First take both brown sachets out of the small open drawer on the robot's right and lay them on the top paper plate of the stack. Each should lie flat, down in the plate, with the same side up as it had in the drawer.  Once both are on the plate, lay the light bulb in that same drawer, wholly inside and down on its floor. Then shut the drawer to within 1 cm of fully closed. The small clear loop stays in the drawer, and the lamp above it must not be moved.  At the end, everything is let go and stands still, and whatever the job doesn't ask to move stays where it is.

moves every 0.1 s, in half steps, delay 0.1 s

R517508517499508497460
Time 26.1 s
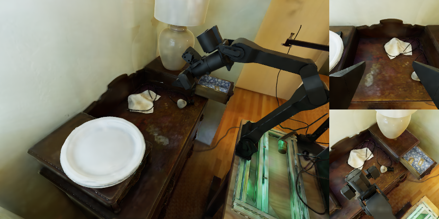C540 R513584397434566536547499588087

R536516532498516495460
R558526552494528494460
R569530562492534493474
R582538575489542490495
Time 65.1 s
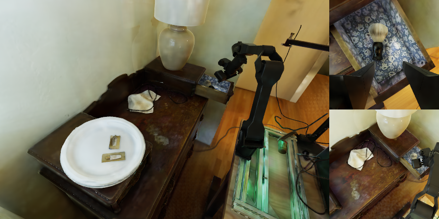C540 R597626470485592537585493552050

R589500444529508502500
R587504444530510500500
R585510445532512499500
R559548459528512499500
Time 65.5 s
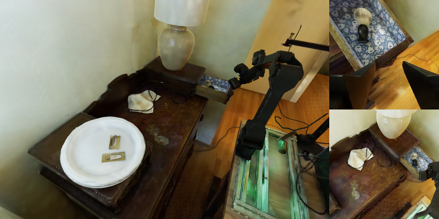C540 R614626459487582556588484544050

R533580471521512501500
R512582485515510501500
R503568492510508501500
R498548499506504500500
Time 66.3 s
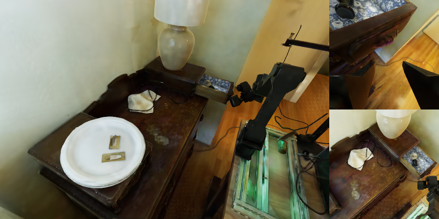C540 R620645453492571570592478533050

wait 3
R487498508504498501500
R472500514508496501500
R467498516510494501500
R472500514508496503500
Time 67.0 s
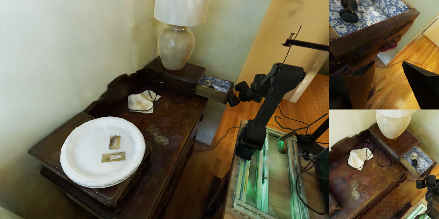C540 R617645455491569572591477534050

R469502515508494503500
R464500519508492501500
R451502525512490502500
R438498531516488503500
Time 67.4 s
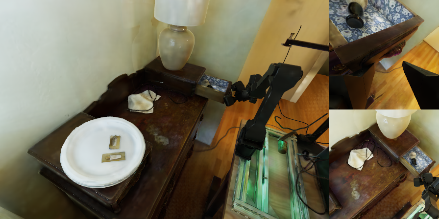C540 R611645459487564576590476536050

R429500532515486505500
R426498536513484505500
R424498537511482504500
R423498539511482504500
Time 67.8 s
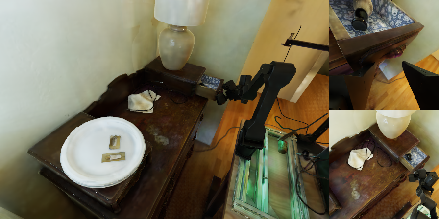C540 R597645466479556580587474541049

R424498537509482503500
R425498537505482504500
R425498537503482503500
R425498539502482501500
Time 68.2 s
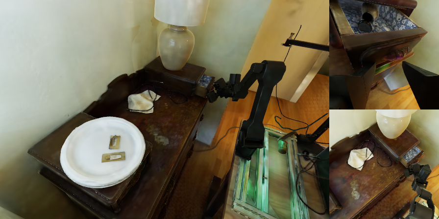C540 R583645474468551580583474550049

R428498536502484501500
R428496536500484500500
R440500528500486500500
R450498523500488500500
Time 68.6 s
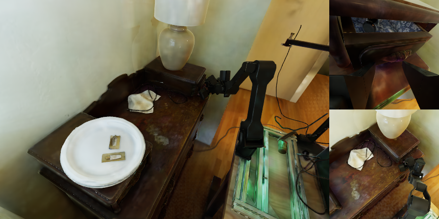C540 R569645481460551576577474558049

R465500515500492500500
R473498512500494500500
R481498506
R485498505500496500500
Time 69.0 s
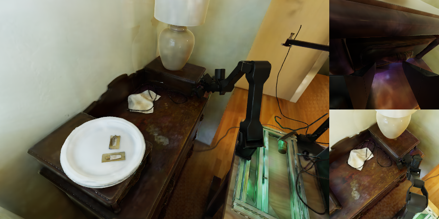C540 R563645484456551574574474562049

R492498504
R496500501
R496500501
R495498502
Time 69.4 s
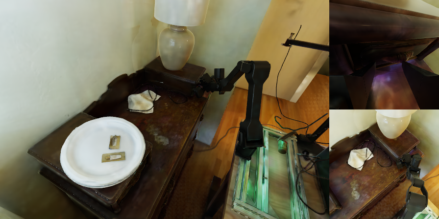C540 R562645484455551574574474563049

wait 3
R496498501
R494498500
R494500500
R496500501
R496500501
R494500500
hold
R504494489
R514486477
R527474461
R538468452501502498500
R536470451499504497500
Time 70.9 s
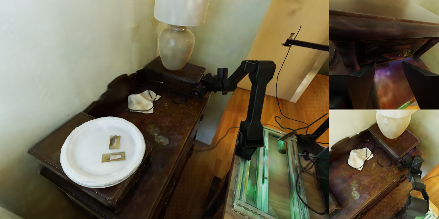C540 R565641479455551573573474563049

R534474457499506496500
R526480467
R517484474
R509490486
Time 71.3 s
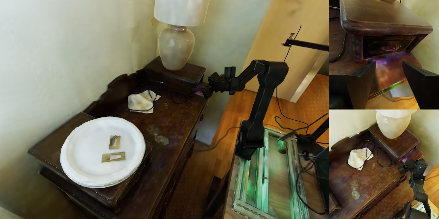C540 R571636471458551575574473561049

R502498494
hold
hold
hold
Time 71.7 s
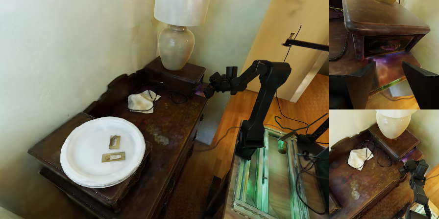C540 R572635470458551575574473561049

hold
hold
hold
hold
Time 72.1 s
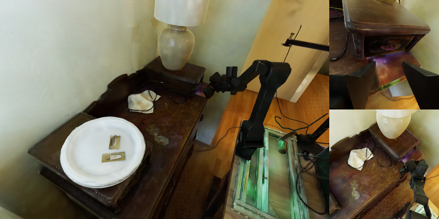C540 R572635470458551575574473561049

hold
hold
hold
hold
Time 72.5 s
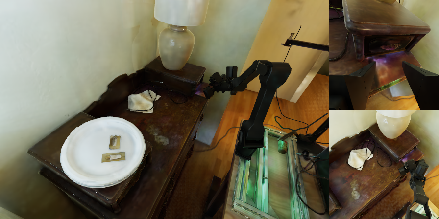C540 R572635470458551575574473561049

hold
hold
hold
hold
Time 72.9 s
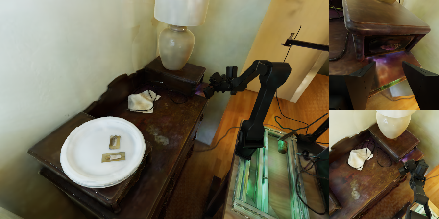C540 R572635470458551575574473561049

done
